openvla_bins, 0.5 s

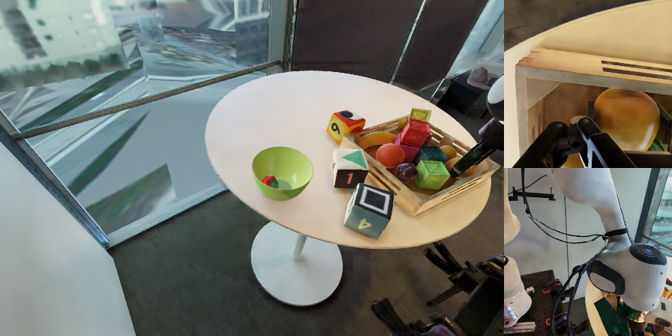R 564 6 662, -7 62 78, -85 37 -37, 56. Camera 509, 1 -70 -71

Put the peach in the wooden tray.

128 128 128 128 128 128 46
